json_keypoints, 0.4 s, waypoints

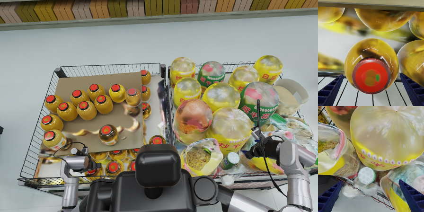R 234 -522 405, 48 25 -84, 48 -88 1, 103. L 232 427 136, 17 3 -99, 11 -99 -1, 103. Camera -101 -34 1408, 53 -1 -85, -5 -100 -2
{"right": {"points": [175.9, -552.5, 505.1, 204.3, -468.0, 403.8, 263.6, -576.2, 405.3]}, "left": {"points": [211.6, 423.9, 254.1, 238.7, 365.8, 135.4, 225.0, 488.4, 136.3]}}

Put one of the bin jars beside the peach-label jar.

{"left": {"points": [210.8, 424.1, 253.4, 234.8, 394.2, 134.9, 227.3, 460.4, 135.4]}}
